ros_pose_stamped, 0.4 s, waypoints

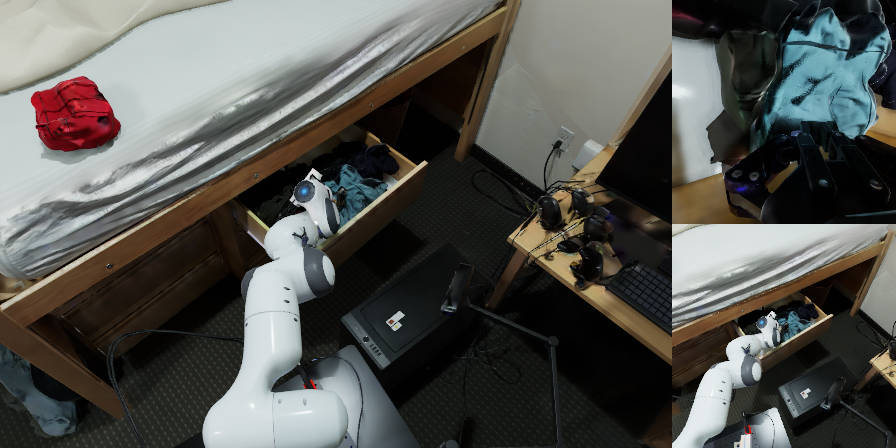R 652 -549 -524, 24 -51 -83, 17 -81 55, 17. Camera -222 15 855, 48 -30 -82, -53 -85 0
pose: {position: {x: 0.6520, y: -0.5489, z: -0.5236}, orientation: {x: 0.948, y: 0.119, z: 0.091, w: 0.281}}
gripper: {position: 0.0173}

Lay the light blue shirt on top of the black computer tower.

pose: {position: {x: 0.6552, y: -0.5650, z: -0.4683}, orientation: {x: 0.956, y: 0.118, z: 0.100, w: 0.250}}
gripper: {position: 0.0002}
